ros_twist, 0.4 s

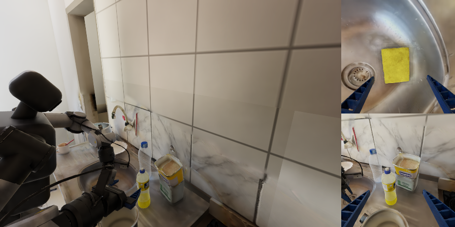R 241 -409 255, 89 38 -27, 39 -92 -3, 101. L 305 -67 1, -4 -31 -95, -54 -79 28, 101. Camera 16 -883 698, 66 69 -30, 73 -69 0

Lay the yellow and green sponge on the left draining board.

right_twist: {linear: {x: 0.000, y: 0.000, z: 0.000}, angular: {x: 0.00, y: 0.00, z: 0.00}}
right_gripper: {position: 0.101}
left_twist: {linear: {x: -0.005, y: -0.001, z: -0.029}, angular: {x: 0.00, y: 0.00, z: 0.00}}
left_gripper: {position: 0.101}
